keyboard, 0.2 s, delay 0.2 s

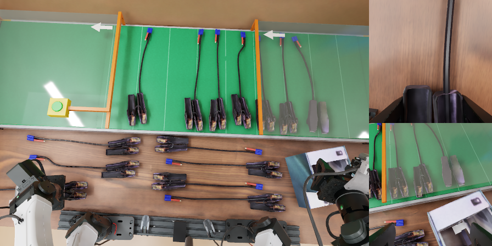R 374 577 39, 18 64 74, 97 0 -24, 67. L -413 827 -29, -31 95 -3, -8 0 100, 49. Camera 858, 2 97 25, 100 -2 0

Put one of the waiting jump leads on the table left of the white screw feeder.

R> x1 L> f5 x18
